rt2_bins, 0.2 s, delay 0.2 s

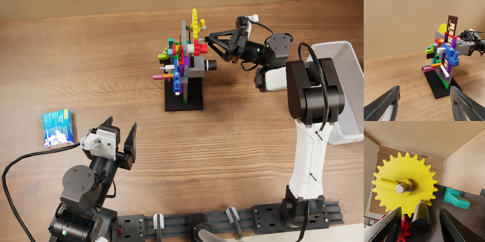R 496 -80 164, 36 93 9, 25 0 -97, 44. L 217 170 243, 93 -34 -14, -34 -94 0, 57. Camera -41 47 891, 37 -2 -93, -8 -100 -1

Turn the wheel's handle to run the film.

0 129 129 128 128 129 129 255 128 128 128 128 128 128 100
